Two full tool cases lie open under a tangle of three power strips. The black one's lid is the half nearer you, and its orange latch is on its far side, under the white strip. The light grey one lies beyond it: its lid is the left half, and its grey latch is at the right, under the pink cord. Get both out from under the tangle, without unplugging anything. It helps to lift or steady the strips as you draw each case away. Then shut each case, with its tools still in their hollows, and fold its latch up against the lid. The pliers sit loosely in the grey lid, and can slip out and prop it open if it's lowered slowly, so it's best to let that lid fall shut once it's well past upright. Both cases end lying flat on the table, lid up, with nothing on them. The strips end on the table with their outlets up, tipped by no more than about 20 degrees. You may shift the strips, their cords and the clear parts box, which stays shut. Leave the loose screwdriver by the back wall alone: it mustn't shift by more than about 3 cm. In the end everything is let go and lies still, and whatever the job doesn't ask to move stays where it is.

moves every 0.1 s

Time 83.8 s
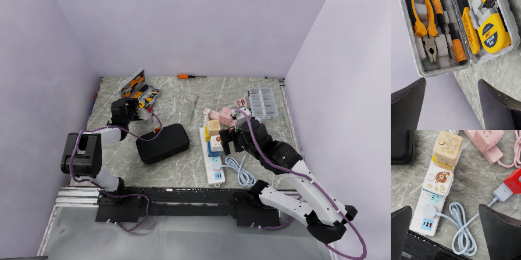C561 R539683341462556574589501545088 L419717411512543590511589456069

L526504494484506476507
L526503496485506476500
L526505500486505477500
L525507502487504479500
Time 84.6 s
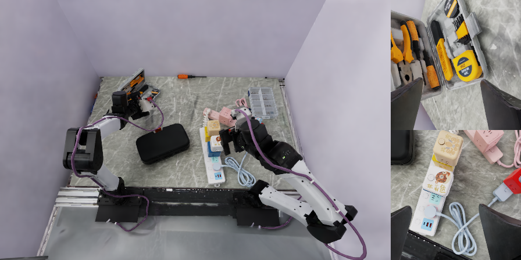C561 R539683341462556574589501545088 L429720414531553579533571438074

L511509504494503493500
L511506505495503494500
L511506506495503494500
L510505504495503495500
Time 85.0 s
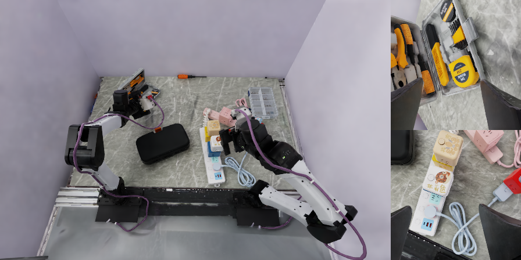C561 R539683341462556574589501545088 L430722416534554577536568436074

L509504502496503496500
L508503499496503497500
L508503498497503497500
L507503498497503497500
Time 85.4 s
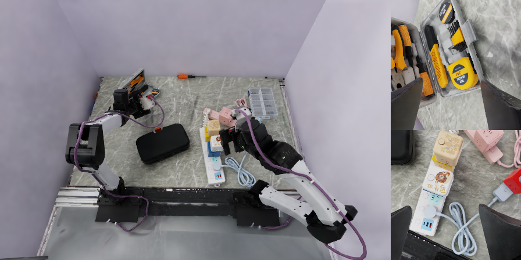C561 R539683341462556574589501545088 L431722416535555576536567435074

L507502499497502497500
L506502499497502498500
L505502499
L503502499
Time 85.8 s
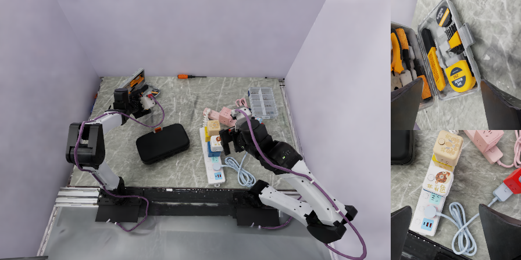C561 R539683341462556574589501545088 L432722416537556574537565433074

L502502498
hold
hold
hold
